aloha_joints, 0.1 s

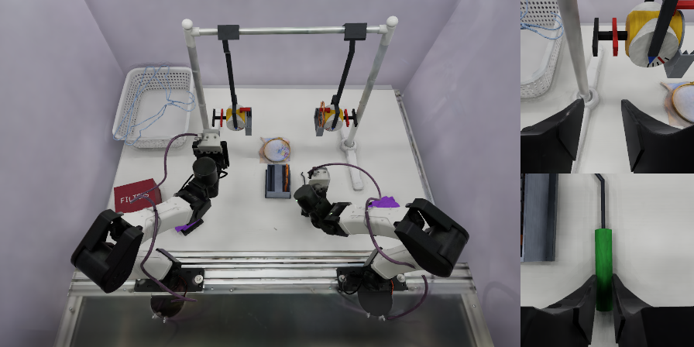R joints 49 81 27 3 34 36, 250 -130 20, 76 4 -64, 3 -100 -2, 17. L joints -34 75 29 40 -34 -3, 366 172 184, 100 0 -8, 1 -100 1, 42. Camera -177 35 956, 50 0 -87, 0 -100 0
[-0.594, 1.301, 0.512, 0.705, -0.593, -0.053, 0.49, 0.856, 1.417, 0.478, 0.059, 0.592, 0.622, 0.19]

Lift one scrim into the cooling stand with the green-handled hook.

[-0.594, 1.301, 0.512, 0.705, -0.593, -0.053, 0.50, 0.853, 1.418, 0.479, 0.046, 0.610, 0.629, 0.00]
